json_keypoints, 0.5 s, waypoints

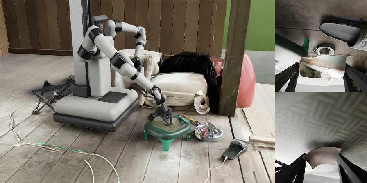R 522 -131 136, 35 21 -91, -59 80 -5, 47. L 312 73 224, 39 -2 -92, -15 98 -8, 66. Camera 853 -1665 912, -31 89 -34, 94 33 0
{"right": {"points": [480.3, -155.4, 245.3, 541.9, -157.7, 137.0, 502.3, -103.9, 134.0]}, "left": {"points": [265.1, 75.0, 335.1, 305.0, 115.1, 220.9, 318.0, 30.7, 228.0]}}

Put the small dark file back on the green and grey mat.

{"right": {"points": [478.6, -157.1, 269.8, 547.7, -167.8, 162.1, 493.4, -94.5, 158.7]}, "left": {"points": [269.6, 64.1, 318.5, 290.5, 107.3, 203.0, 325.5, 46.8, 208.0]}}
